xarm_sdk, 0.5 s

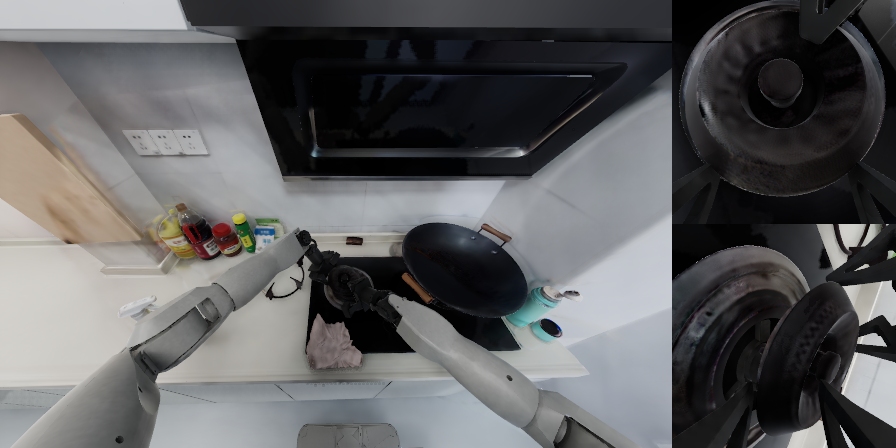R 541 -7 64, 62 48 -62, 49 38 79, 46. L 609 81 58, -24 -55 -80, -91 41 -1, 90. Base. Camera 155 62 756, 74 0 -67, 0 -100 0
right.set_servo_cartesian([541.1, -6.6, 63.7, 128.2, 0.1, 127.7])
right.set_gripper_position(438)
left.set_servo_cartesian([608.7, 81.0, 57.5, -179.1, -36.8, -114.7])
left.set_gripper_position(850)
base.move(0.0, 0.0, 0.0)

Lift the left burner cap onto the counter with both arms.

right.set_servo_cartesian([499.0, 18.0, 65.0, 128.3, 0.4, 139.5])
right.set_gripper_position(425)
left.set_servo_cartesian([543.0, 119.2, 60.1, -178.3, -36.6, -100.9])
